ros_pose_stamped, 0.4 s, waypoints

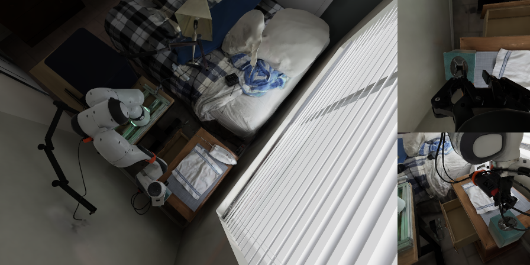R 493 -302 454, -1 -16 -99, 4 99 -16, 47. Camera 616 -35 1624, -15 18 -97, 78 62 0
pose: {position: {x: 0.4932, y: -0.3021, z: 0.4545}, orientation: {x: -0.020, y: -0.996, z: 0.082, w: 0.004}}
gripper: {position: 0.0471}

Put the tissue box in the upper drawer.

pose: {position: {x: 0.4990, y: -0.3144, z: 0.3989}, orientation: {x: -0.023, y: -0.997, z: 0.071, w: 0.005}}
gripper: {position: 0.0467}
